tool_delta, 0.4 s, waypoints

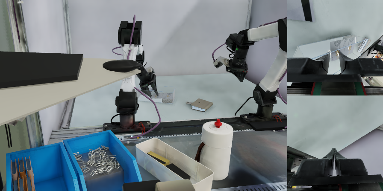R 497 410 1361, -1 92 38, 20 -37 91, 0. L 56 505 1394, 54 82 16, 84 -51 -20, 30. Camera 534, 0 35 94, 100 0 0

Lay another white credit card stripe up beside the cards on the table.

R500500500 L500503497500500500485
